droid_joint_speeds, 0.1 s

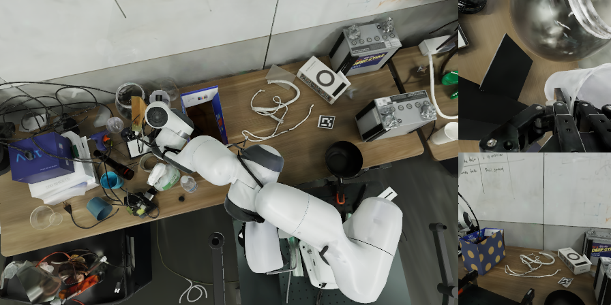R joints 61 84 -24 -52 12 159 147, 600 619 133, 46 19 -86, 89 -12 45, 9. Camera 74 339 1309, 25 -1 -97, -7 -100 0

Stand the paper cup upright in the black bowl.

[0.00, 0.01, 0.00, 0.02, 0.00, -0.02, 0.01, 0.90]
